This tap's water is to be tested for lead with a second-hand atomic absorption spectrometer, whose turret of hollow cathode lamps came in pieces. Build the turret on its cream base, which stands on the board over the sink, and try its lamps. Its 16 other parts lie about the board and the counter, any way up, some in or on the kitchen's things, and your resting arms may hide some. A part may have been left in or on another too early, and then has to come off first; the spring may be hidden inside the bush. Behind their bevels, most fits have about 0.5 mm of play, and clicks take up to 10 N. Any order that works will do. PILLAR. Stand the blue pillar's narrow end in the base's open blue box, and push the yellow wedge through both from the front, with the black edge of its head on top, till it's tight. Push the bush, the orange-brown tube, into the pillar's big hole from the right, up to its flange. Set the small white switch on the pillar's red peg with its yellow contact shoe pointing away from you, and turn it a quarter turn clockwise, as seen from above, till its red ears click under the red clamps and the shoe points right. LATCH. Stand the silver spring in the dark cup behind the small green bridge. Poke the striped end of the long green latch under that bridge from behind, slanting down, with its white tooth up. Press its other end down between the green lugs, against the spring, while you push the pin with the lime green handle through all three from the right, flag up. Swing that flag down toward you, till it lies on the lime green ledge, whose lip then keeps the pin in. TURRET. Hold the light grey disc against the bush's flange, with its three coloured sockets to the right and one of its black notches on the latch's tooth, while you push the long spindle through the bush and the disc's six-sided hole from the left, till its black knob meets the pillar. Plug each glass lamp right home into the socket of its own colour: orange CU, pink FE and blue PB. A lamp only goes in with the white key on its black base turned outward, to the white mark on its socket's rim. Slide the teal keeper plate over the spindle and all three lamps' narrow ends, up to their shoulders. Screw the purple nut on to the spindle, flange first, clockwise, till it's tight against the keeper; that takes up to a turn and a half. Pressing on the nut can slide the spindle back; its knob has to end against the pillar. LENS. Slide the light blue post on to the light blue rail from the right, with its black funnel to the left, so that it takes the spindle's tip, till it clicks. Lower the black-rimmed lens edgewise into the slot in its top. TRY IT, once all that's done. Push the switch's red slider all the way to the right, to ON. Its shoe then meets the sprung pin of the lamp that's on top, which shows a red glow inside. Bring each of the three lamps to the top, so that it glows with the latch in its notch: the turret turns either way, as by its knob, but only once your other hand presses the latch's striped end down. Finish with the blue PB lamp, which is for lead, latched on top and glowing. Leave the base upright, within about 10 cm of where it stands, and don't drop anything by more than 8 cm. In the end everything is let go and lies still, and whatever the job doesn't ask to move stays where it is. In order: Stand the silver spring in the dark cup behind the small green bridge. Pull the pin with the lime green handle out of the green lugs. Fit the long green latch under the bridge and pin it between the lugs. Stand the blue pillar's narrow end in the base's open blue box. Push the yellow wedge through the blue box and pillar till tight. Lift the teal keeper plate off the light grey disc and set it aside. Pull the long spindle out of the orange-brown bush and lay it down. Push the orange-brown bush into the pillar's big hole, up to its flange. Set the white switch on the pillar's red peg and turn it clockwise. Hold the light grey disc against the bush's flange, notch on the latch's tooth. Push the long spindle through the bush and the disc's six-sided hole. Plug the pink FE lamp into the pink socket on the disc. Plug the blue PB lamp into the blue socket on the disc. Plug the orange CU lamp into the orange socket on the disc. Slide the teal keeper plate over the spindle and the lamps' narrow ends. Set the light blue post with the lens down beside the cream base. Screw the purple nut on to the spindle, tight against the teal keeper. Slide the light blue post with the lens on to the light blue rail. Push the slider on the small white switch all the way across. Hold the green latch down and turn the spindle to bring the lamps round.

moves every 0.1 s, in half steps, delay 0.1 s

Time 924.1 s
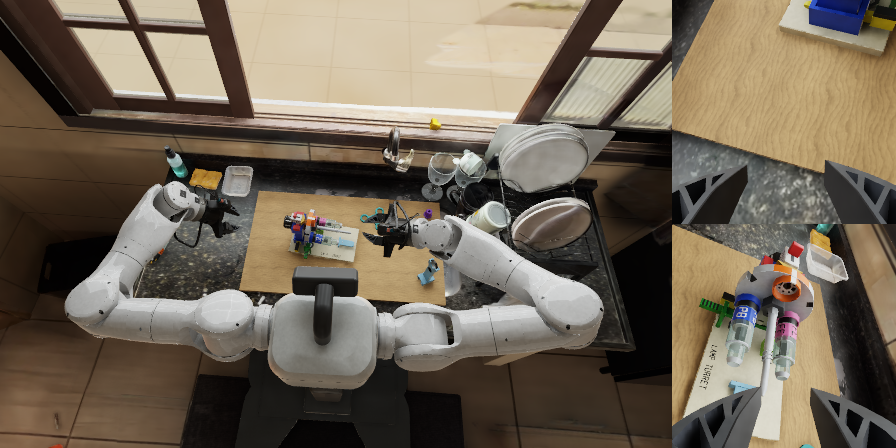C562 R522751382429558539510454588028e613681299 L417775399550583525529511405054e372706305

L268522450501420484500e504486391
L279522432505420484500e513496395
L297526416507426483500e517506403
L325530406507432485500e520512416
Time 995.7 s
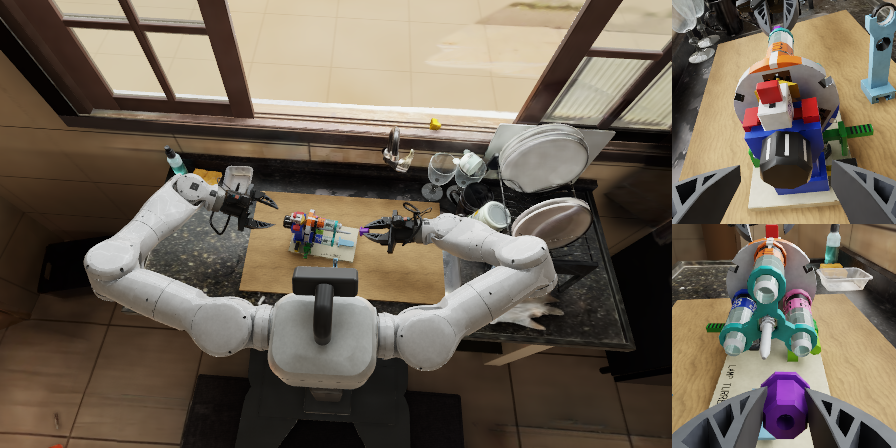C562 R524775391406531516518502598022e607696331 L454763397585552498484522404062e378700327

R489500493489504515490 L502508500
R489502491487502517490 L502508500500502500500
R491502493489502513490 L502508500
R492502495489502513490 L500508500
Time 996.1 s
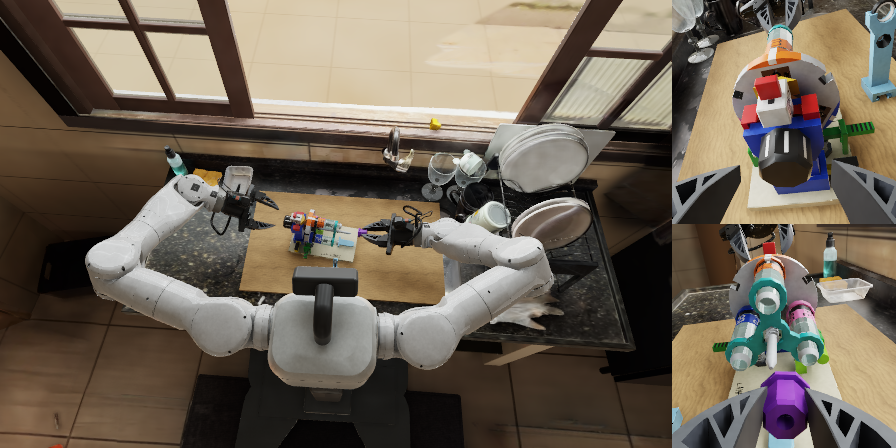C562 R522775390404523517520511597022e606700332 L454764397586552498484522404062e378700328

R491502493489500515490 L502508500502500500500
R493504492489500515490 L502508500
R494502494489502513490 L502508498
R494502496493500509490 L500508500
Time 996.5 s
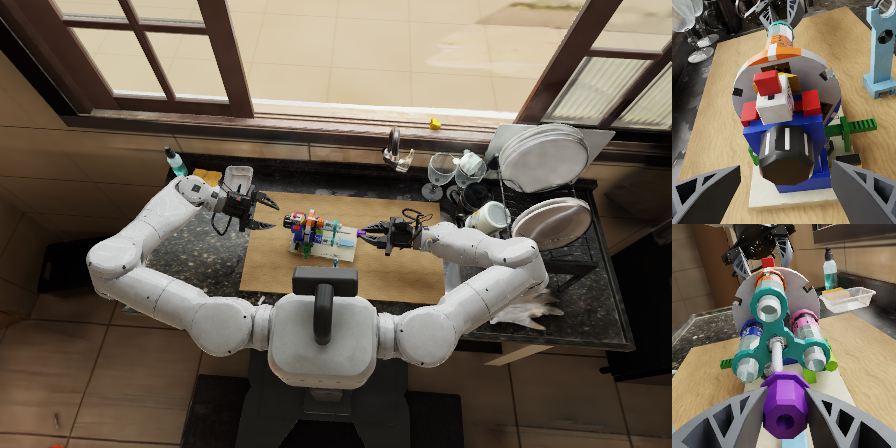C562 R521775389402514517520521596022e606704333 L455765397586552498484523404062e378700329

R494500494493500513490 L500508500502502500500
R494500494489500517490 L502508500
R495504492485500517490 L502510500
R496502496489500513490 L502508500
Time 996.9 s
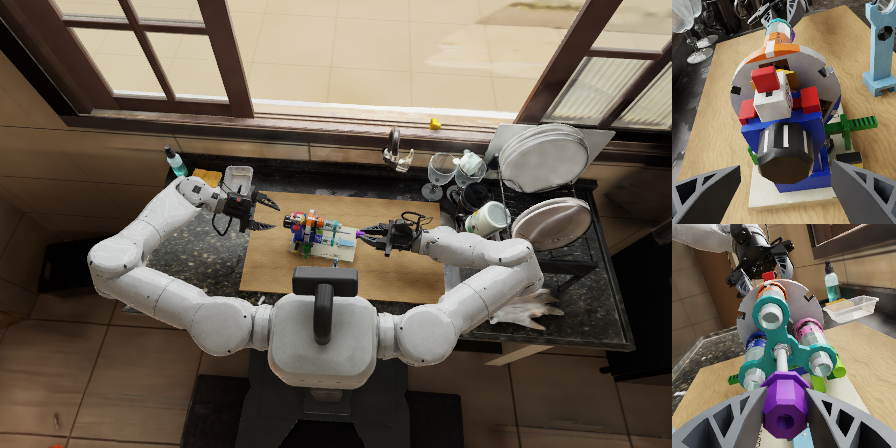C562 R520775388402505517518530594022e605707334 L455766397586551498483524404062e378701329

R494502498495500508490 L500508500500502498500
R492502499494498506490 L500508502
R492500497494498506490 L502510500
R492500499494498506490 L502508500502500500500
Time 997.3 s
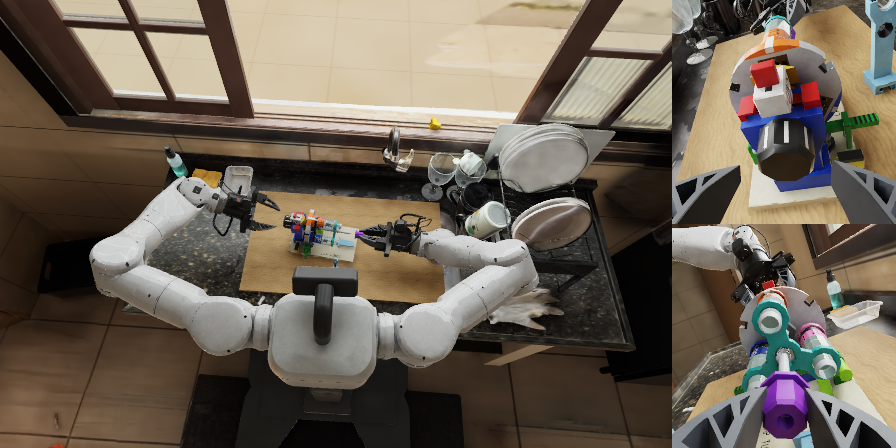C562 R519775388401500517516535592022e604711335 L455768398586551497483524405062e379701330

R492500499496498506490 L502506500
R494502498 L502504498
R496500498
hold
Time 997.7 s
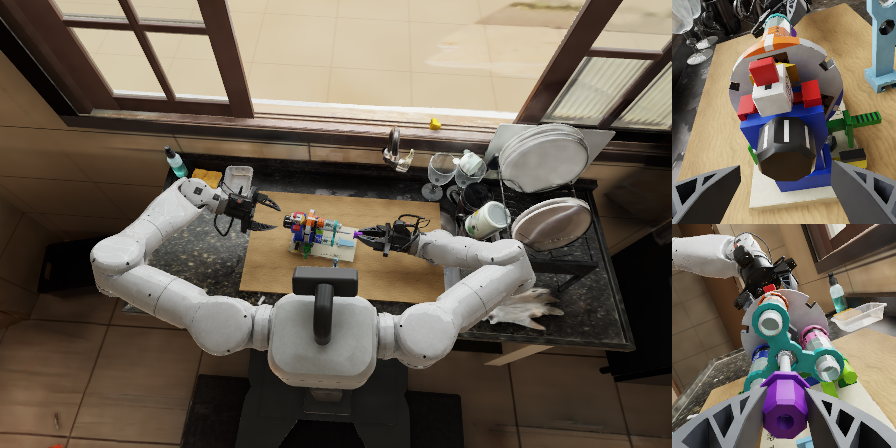C562 R518776388401497517514538591022e603712336 L455768398586550498483525405062e379701330

hold
L506508498500502500500
L514512497502504502500
L512510497
L512506497
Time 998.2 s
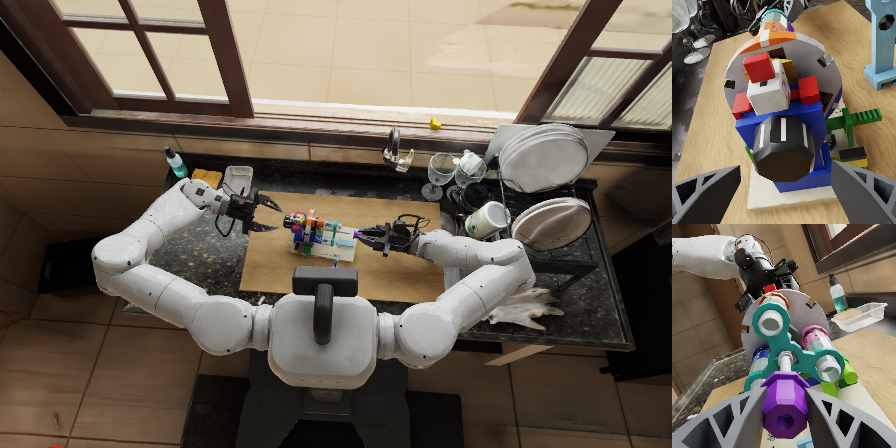C562 R518775388401497517514538592022e603712336 L457770398586551497482526405062e379701331

L514508499
L516510499
L514508497
L512508497
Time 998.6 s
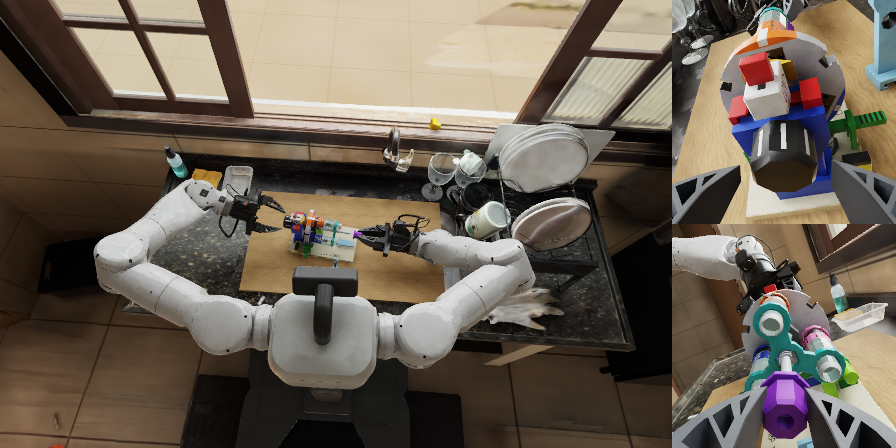C562 R518775388401497516514538592022e603712336 L459771398586551497481526405062e380701332

L512506499
L512506499
L512506499
L510506497
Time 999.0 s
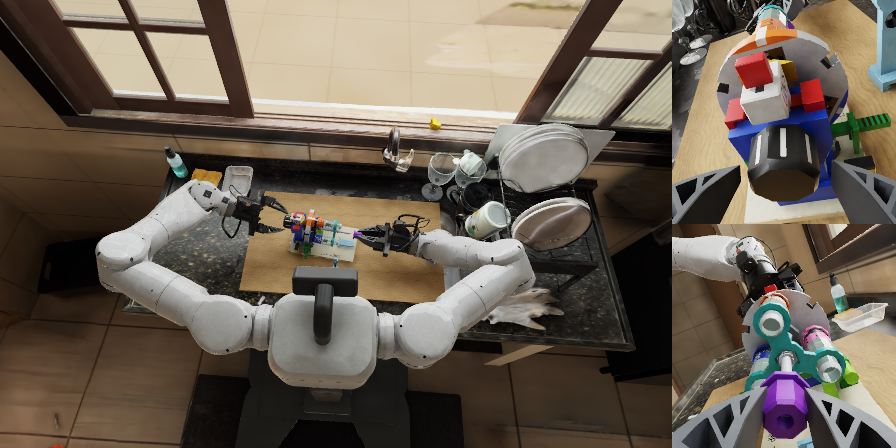C562 R518775388401497516514538592022e603712336 L461772398586551497481526405062e380701333

L508506497
L506506500
L508504499
L508504499
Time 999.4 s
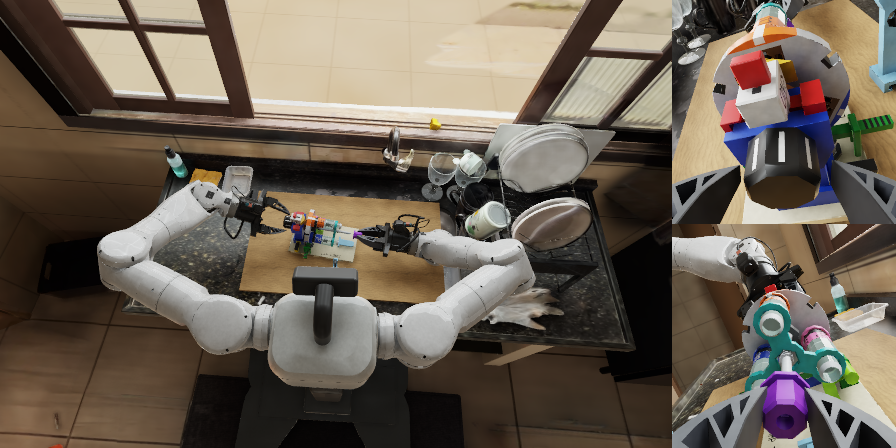C562 R518775388401497516514538592022e603712336 L462773397586551497481526405062e381702334

L508504499
L508506497
L508506497
L508504499
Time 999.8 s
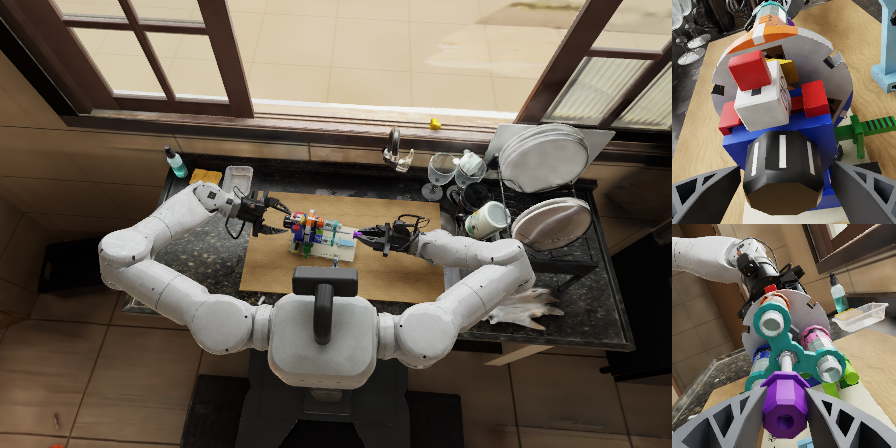C562 R518775388401497516514538592022e603712336 L464774397586551497481526405062e381702334

L508504499
L508504499
L508504499
L506504500500500500460
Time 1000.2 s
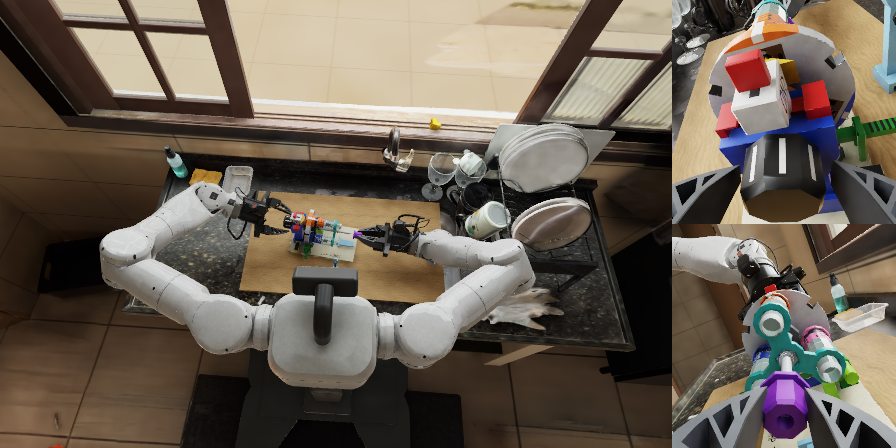C562 R518775388401497516514538592022e603712336 L465774397586551497481526405062e381702335

L502502498500500500460
L502502498498500500460
L502500498498500500461
L500500498500500500461
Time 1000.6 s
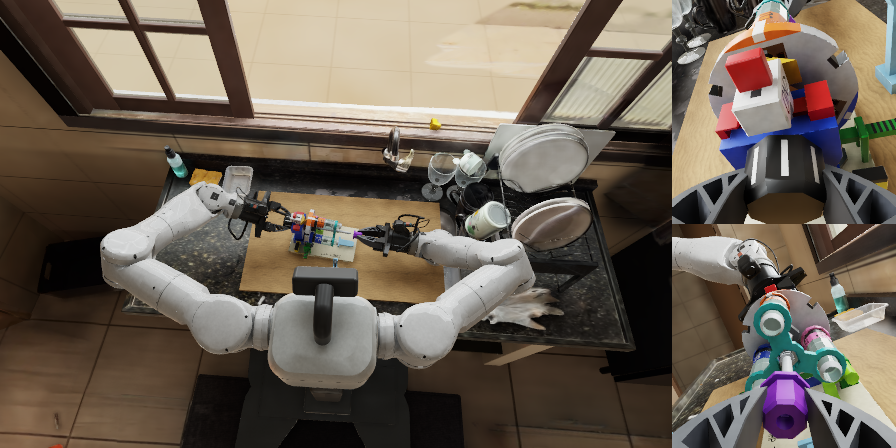C562 R518775388401497516514538592022e603712336 L465775398586551498482526405040e382702335

L500500498500502500461
hold
hold
hold
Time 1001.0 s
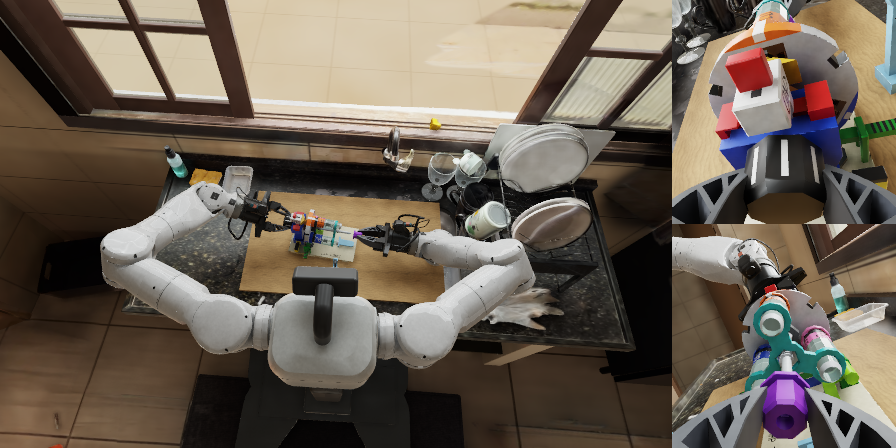C562 R518775388401497516514538592022e603712336 L465775398586551497482526405040e382702335

hold
R496500500498502500490
R490498503
R486498503
R486500503
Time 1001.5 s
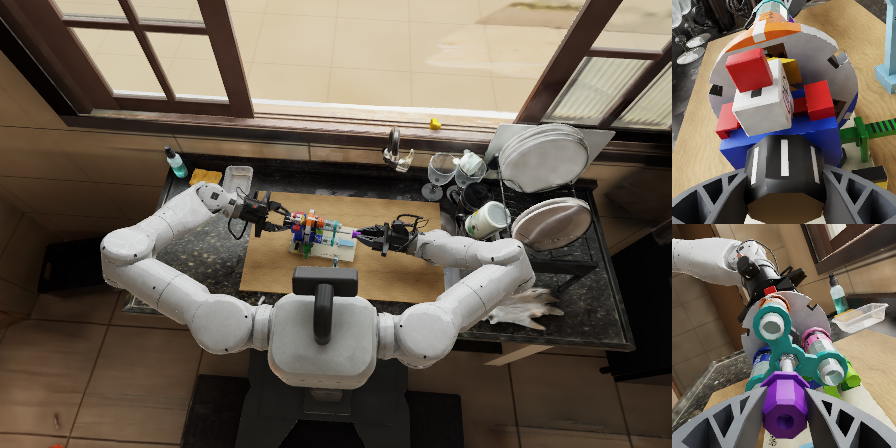C562 R516775388402497517514538591022e603712337 L465775398586551497482526405040e382702335

R488500503
R492500503
R492500503
R492500503
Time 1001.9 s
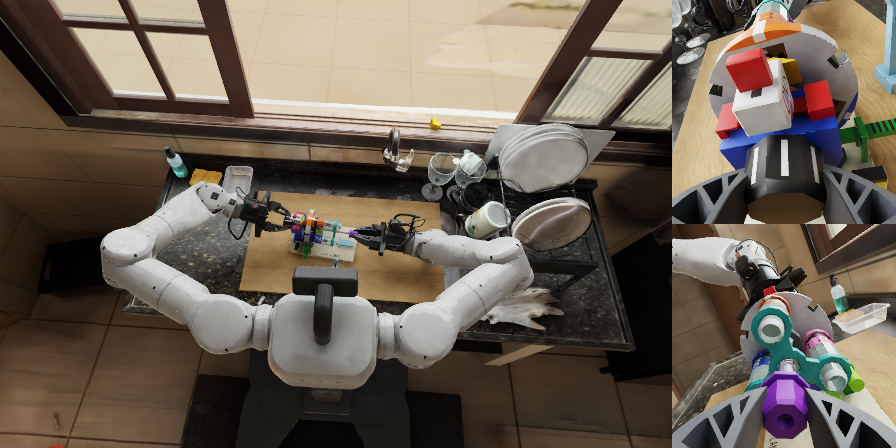C562 R514775388402497517514539591022e602712338 L465775398586551497482526405040e382702335

R492500503
R492502503
R492500503
R492500501 L502500498
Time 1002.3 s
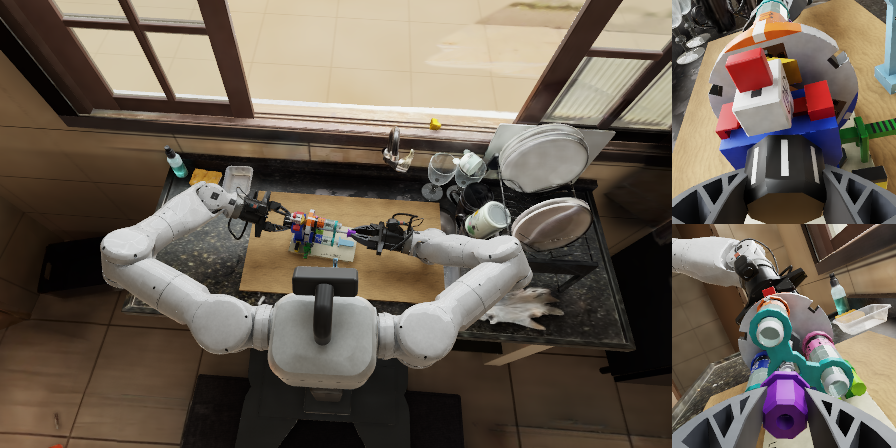C562 R513775389402497517514539591022e602712338 L465775398586551497482526405040e382702335

R494500500 L504500498
R494500502 L504500498
R492500503 L506500498
R494500502 L506500498
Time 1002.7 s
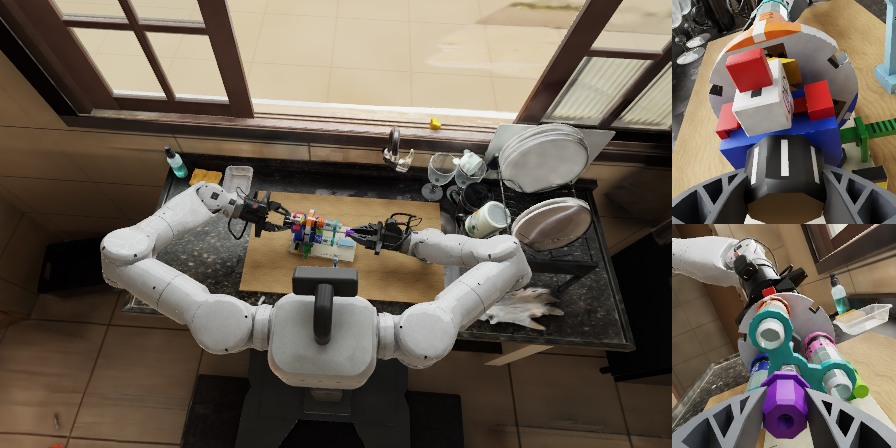C562 R511775389402497517514539591022e601712339 L465775398586551497482526405040e382702335

R496500500 L504500498
R494498500500500498490 L504500498
R492498501 L504500498
R490498499 L504500498
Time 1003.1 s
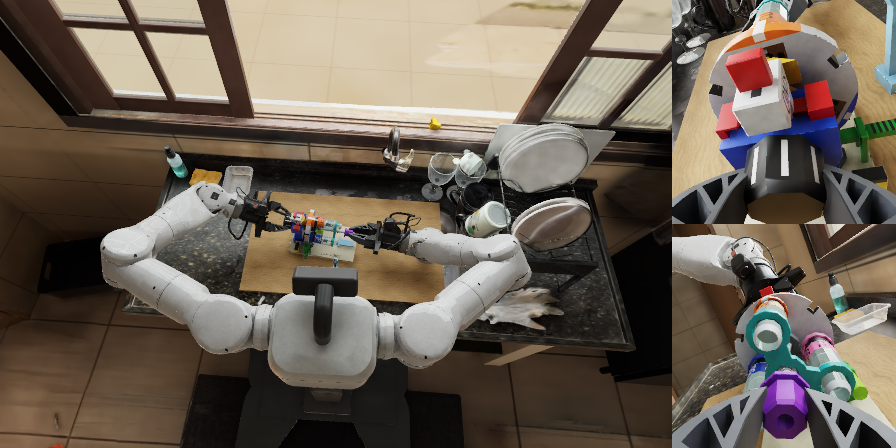C562 R511775389402498518515539591022e601712339 L465775398586551497482526405040e382702335

R492498499 L504500498
R494498498 L504500498
R496498498 L504500498
R498498498 L504500498
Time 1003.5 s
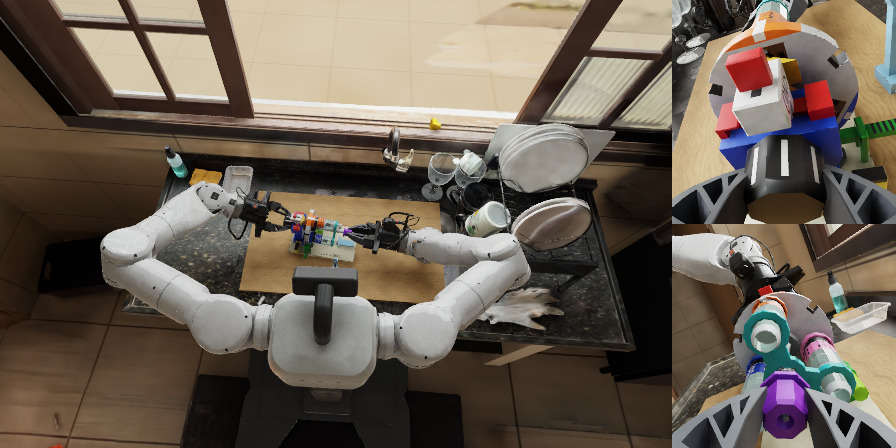C562 R510775389402498517515539591022e601711340 L465775398586551497482526405040e382702335

R498498498 L504500498
R498498498 L504500498
R498498498 L504500498
L504500498
L504500498
L504500498
L504500498
L504500498
L504500498
L504500498
R496498500 L504500498
R490498501 L504500498
R488498501 L504500498
R488500503 L504500498
R494500502 L504500498
L504500498
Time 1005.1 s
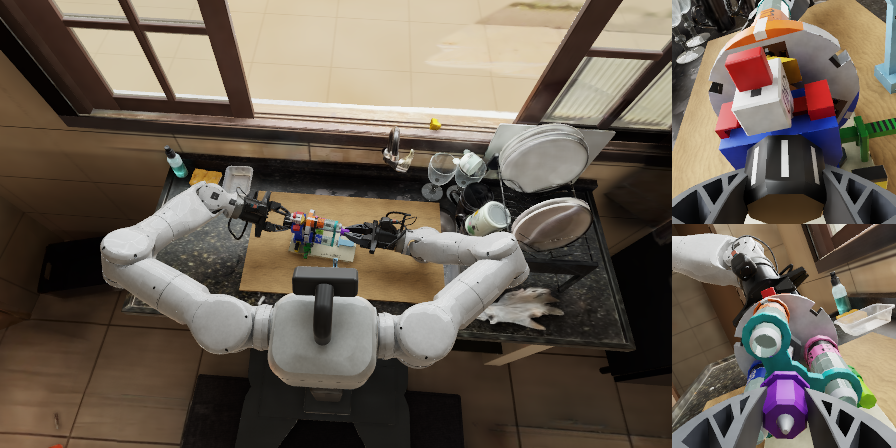C562 R507774389401498517515539591022e600711341 L465775398586551497481526405040e382702335

L504500498
L506500498
L506500498
L504500498
L504500498
L504500498
L504500498
L504500498
L504500498
L504500498
L504500498
R496500502500500498490 L504500498
R492500505 L504500498
R494500502 L504500498
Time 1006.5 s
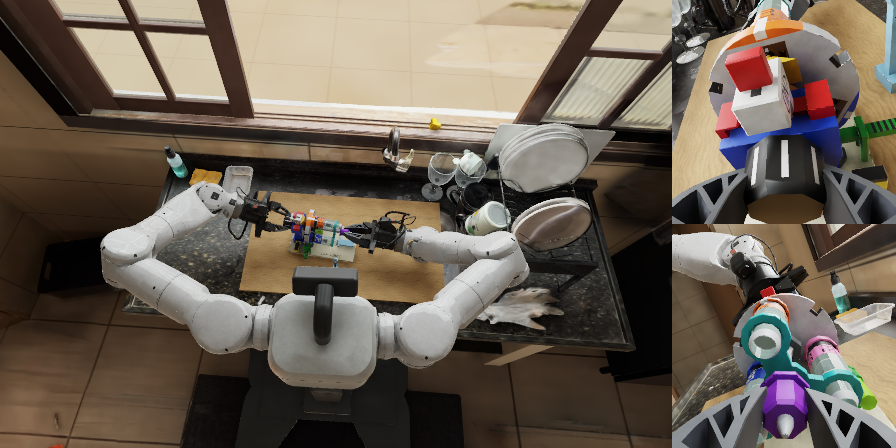C562 R507774390401498517515539591022e600711341 L465775398586551497481526405040e382702336

L504500498
L504500498
L504500498
L504500498
L504500498
L504500498
L504500498
L504500498
L504500498
L504500498
L504500498
L504500498
R496500502 L504500498
R490500503 L504500498
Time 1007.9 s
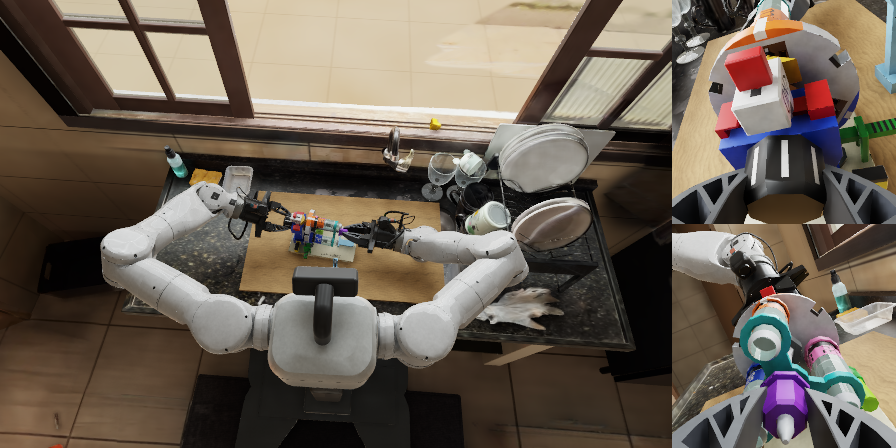C562 R506774390401499517515539591022e600711341 L465775398586551497481526405040e382702336

R492500503 L504500498
L504500498
L504500498
L504500498
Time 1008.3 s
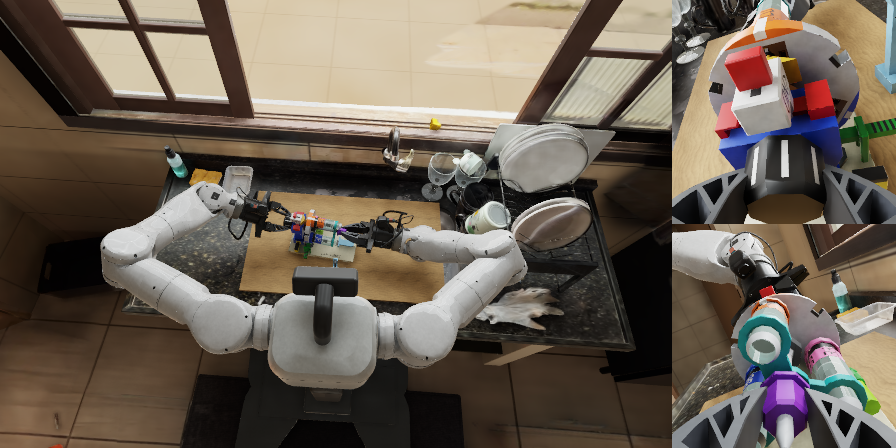C562 R505774390401499517515539591022e599711342 L465775398586551497482526405040e382702336

L504500498
L504500498
L504500498
L504500498
L504500498
L504500498
L504500498
L504500498
L504500498
R496498500 L504500498
R490498503 L504500498
R492500503 L504500498
R492498501 L504500498
R492498501 L504500498
R492498501 L504500498
R492498501 L504500498
R492498501 L504500498
R492498501 L506500498
R492498501 L506500498
R492498501 L504500496
R492498501 L504500498
R492498501 L506500498
R492498501 L506500498
R492498501 L504500498
R492498501458500507490 L504500498
R492498499419500514490 L506500498
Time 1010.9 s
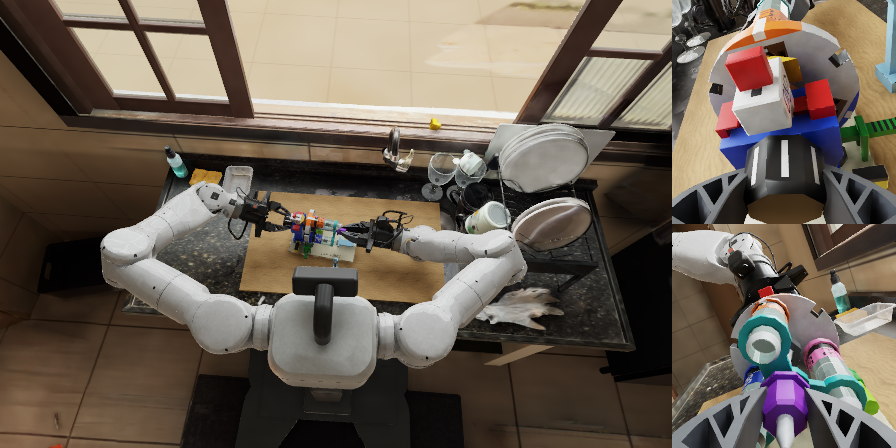C562 R505774390401499517515544588022e599711342 L465775398586551498482526405040e382702336

R494496498409500517490 L506500496
R494496498409498517490 L506500496
R494496498409498519490 L506500498
R494496498409498519490 L504500498
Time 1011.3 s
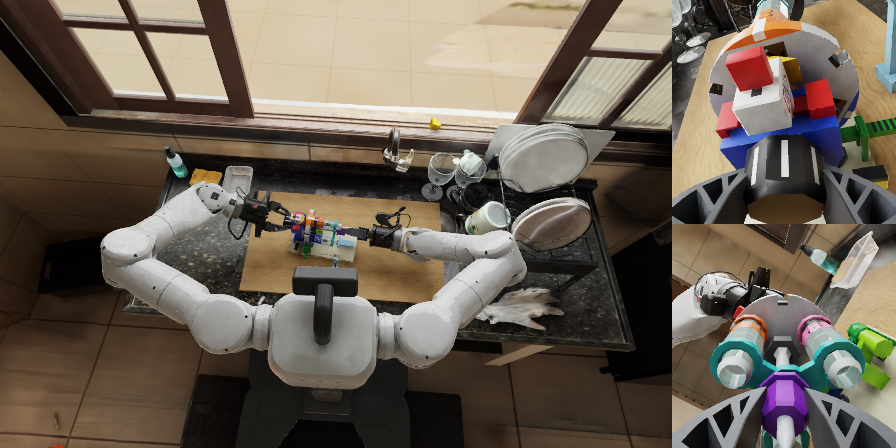C562 R505774390402499518507591541022e599712342 L465775398586551498482526405040e382702336

R494496498407498519490 L504500498
R494496498407498517490 L504500498
R496496500407498517490 L504500498
R496494498409496517490 L506500498
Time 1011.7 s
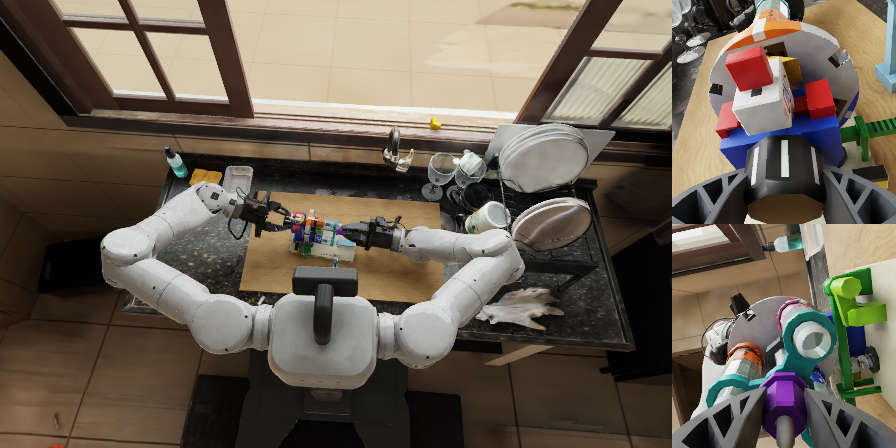C562 R504774390402499518494596472022e598712343 L465775398586551498482526405040e382702336

R496496498449498510490 L506500498
R496496498490498503490 L504500498
R496496500 L504500498
R496496500 L504500498
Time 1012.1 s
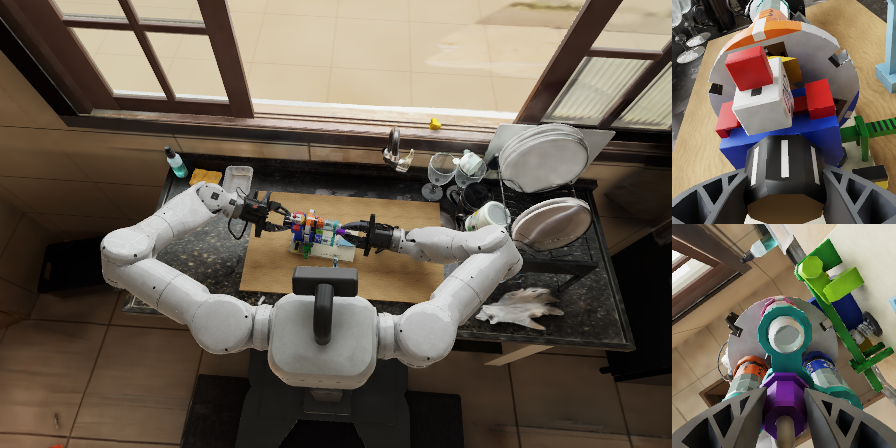C562 R504774390402500518489582444022e596710345 L465775398586551497482526405040e382702336

R496496498 L504500498
R496496498 L504500498
R496496498 L504500498
R496496498 L504500498
R496496498 L504500498
R496496498 L504500498
R496496498 L504500498
R496496498 L504500498
R496496500 L504500498
R496498498 L504500498
R496502498 L504500498
R496502498500500502514 L504500498
R496500498500500500510 L504500498
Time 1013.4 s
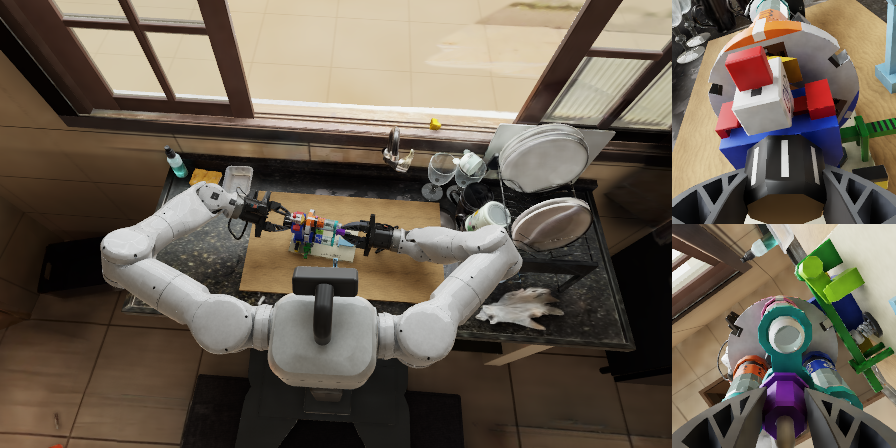C562 R504774390402499518489582444022e596711345 L465775398586551497482526405040e382702336

R498500498500500500507 L504500498
R504502498 L504500498
R504504498 L504500498
R504504500 L504500498
R504504500534500494500 L504500498
R502502498569500487500 L504500498
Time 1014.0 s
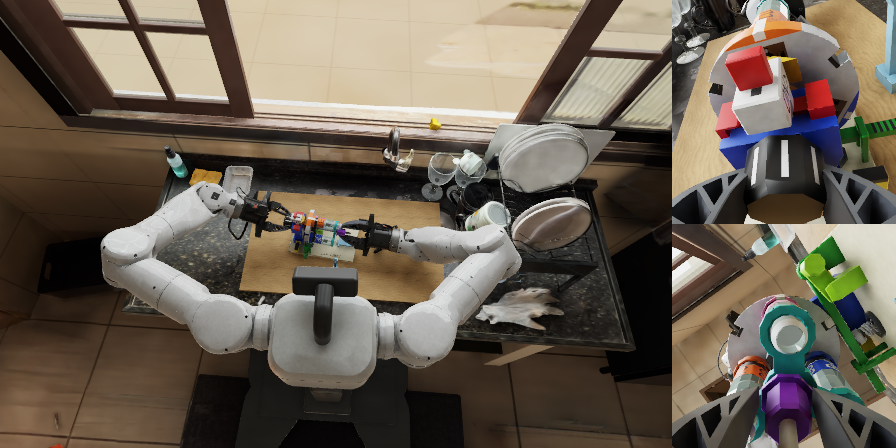C562 R503774390402499517490585449031e596711345 L465775398586551497481526405040e382702336

R500496504583502488500
R500496502583502488500
R500498500581502486500
R500498500579502486500
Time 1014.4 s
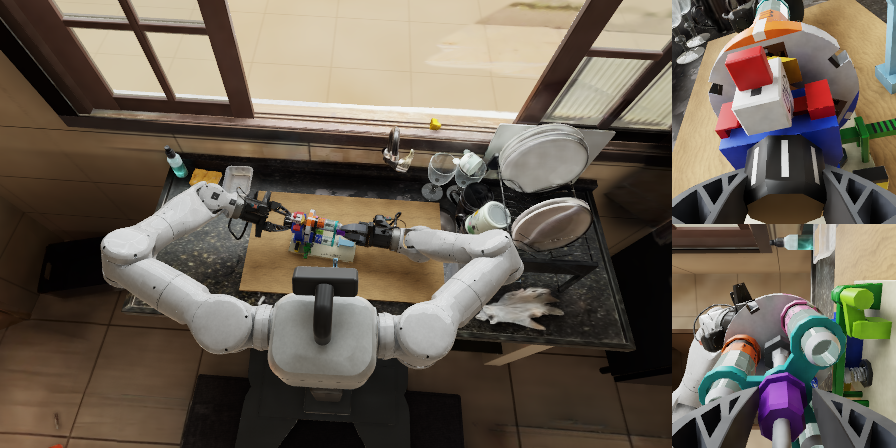C562 R504775390402499518500600506031e598713343 L466775398586551497481526405040e382702336

R498496500581500488500
R498498500581500488500
R500500500581502486500
R502500502581502484500
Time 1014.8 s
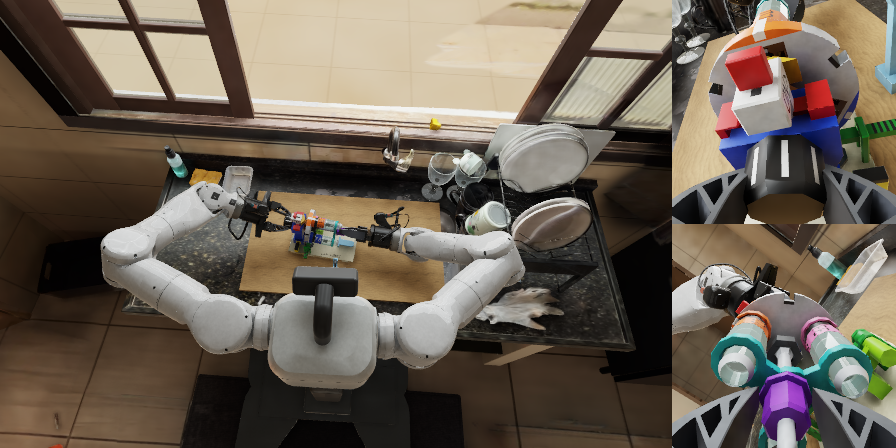C562 R504775390402499517510577563031e599713342 L466775398586551497481526405040e382702336

R500498500546500493470
R500498502510500499470
R498500500500500500480
R498500500500500500480
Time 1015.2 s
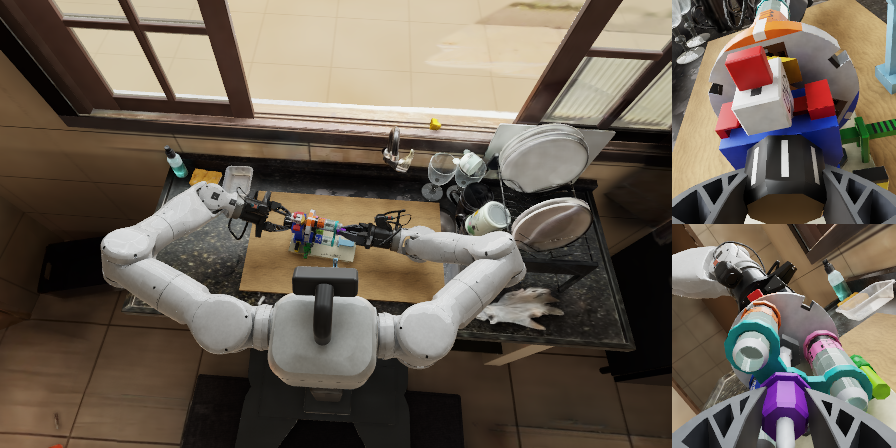C562 R504774390402499518514557581022e599713341 L466775398586551497481526405040e382702336

R498500500500500500480
R498496500
R500492500
R500492500464500507490
R498494500431498513490
R498492500421498516490
R498492500419500516490
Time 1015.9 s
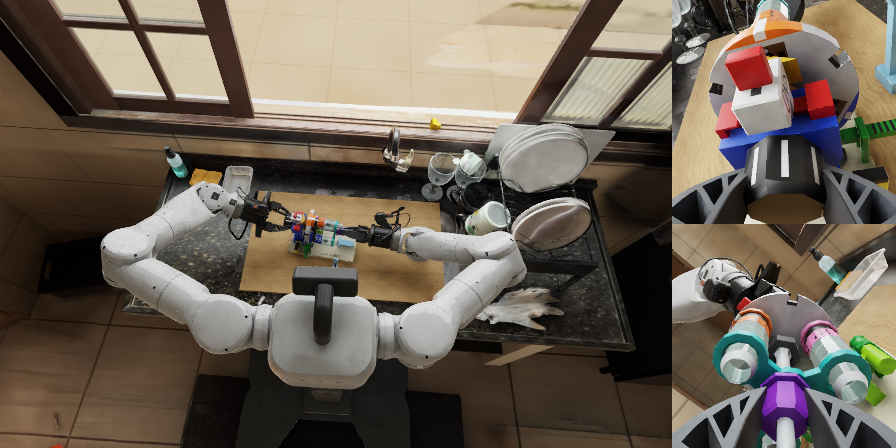C562 R504774390402500518510582557022e599712341 L466775398586551497481526405040e382702336

R498494500419500516490
R498494500419500516490
R498496500421498516490
R498496502419498516490
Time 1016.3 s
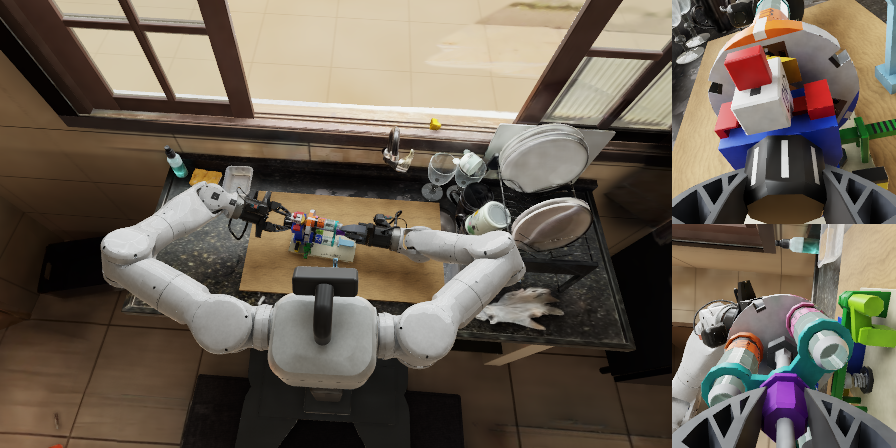C562 R503774390402499518499600499022e599712342 L466775398586551497481526405040e382702336

R498496502419498516490
R498496502421498514490
R498496502456500507490
R500496500490500503490
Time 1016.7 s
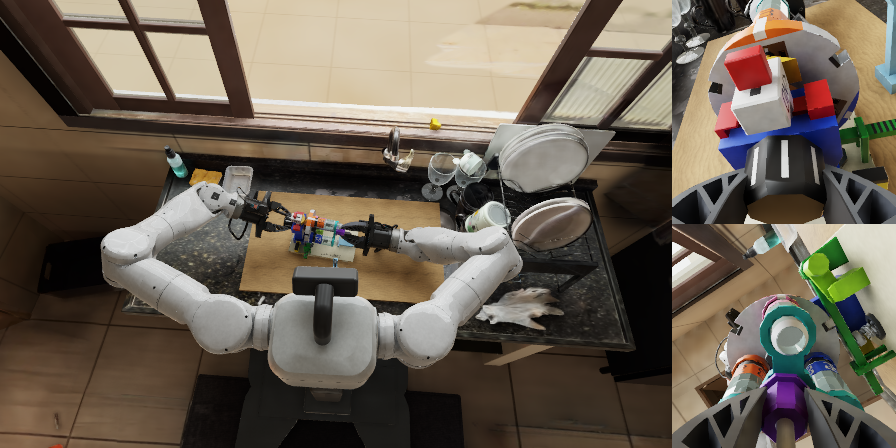C562 R503773390402499518490583446022e597711344 L466775398586551497481526405040e382702336

R500496502
R500496502e494494506
R500496502
hold
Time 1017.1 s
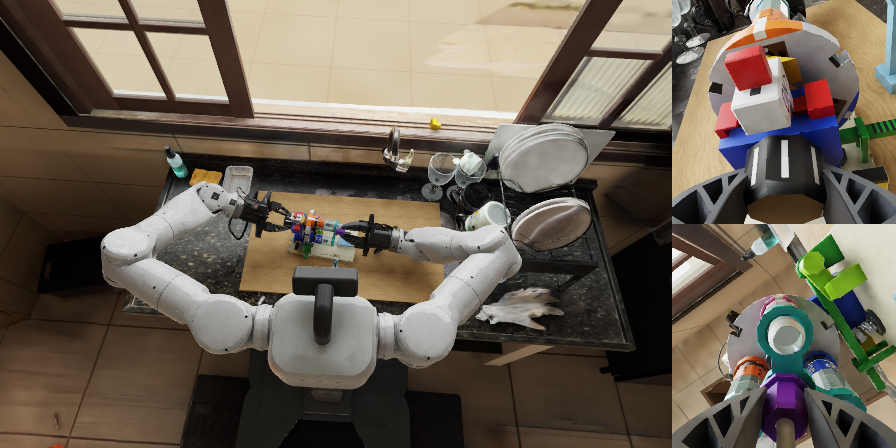C562 R503773390402499518489582444022e596711345 L466775398586551497481526405040e382702336

hold
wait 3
R500500500
R500502500
R500504500500500500514
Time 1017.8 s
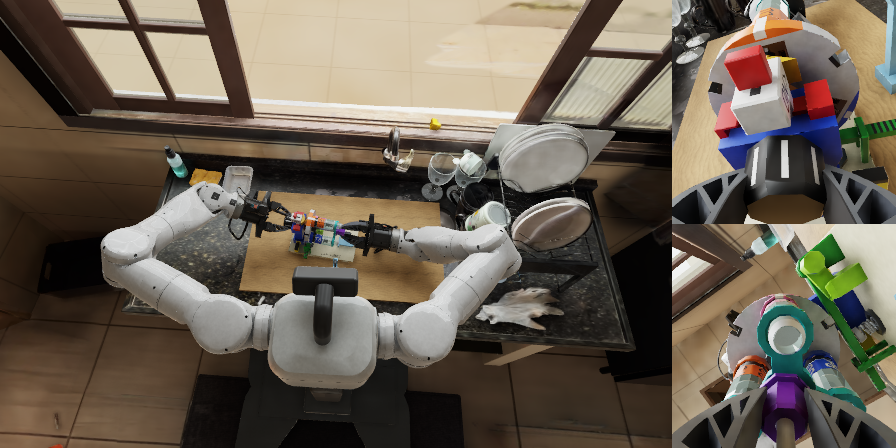C562 R503773390402499517489582444022e596710345 L466775398586551497481526405040e382702336

R500504500500500500510
R500502500500500500508
R500506498
R500508496
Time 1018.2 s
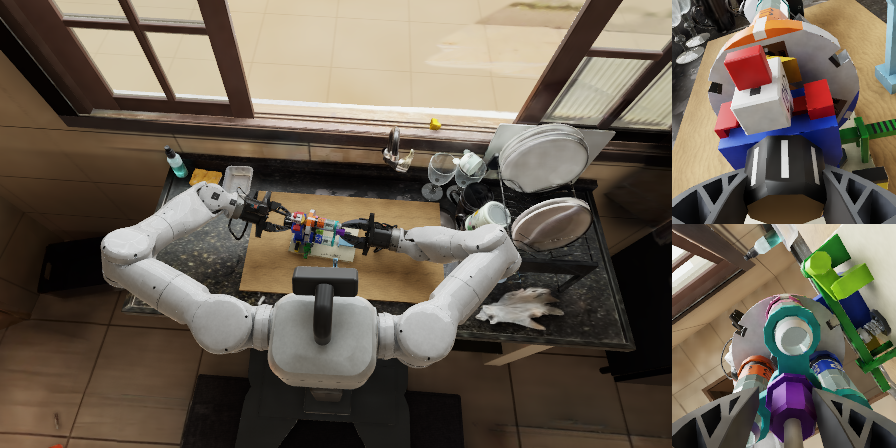C562 R503773391402498518488582444031e596711345 L466775398586551497482526405040e382702336

R500508496
R500506498535500491500
R500504498571502485500
R502498502581504488500
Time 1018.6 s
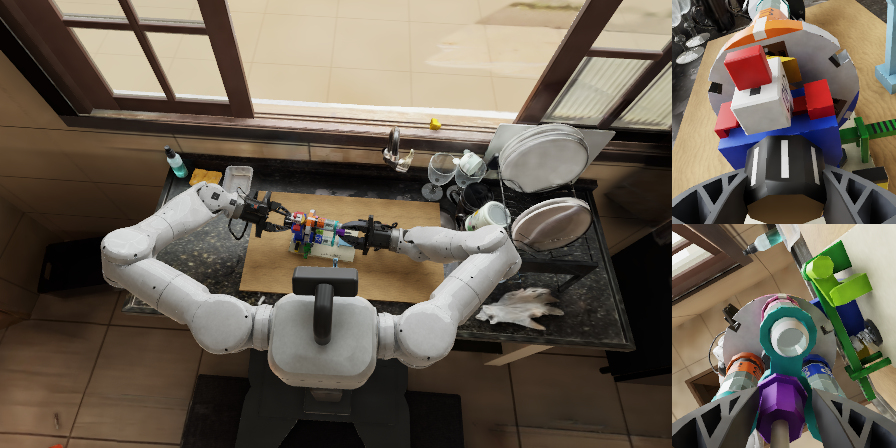C562 R503774390401500517493592461031e596711345 L466775398586551497482526405040e382702336

R502498498581502488500
R502500498579500486500
R502500500579500486500
R500500500581502486500
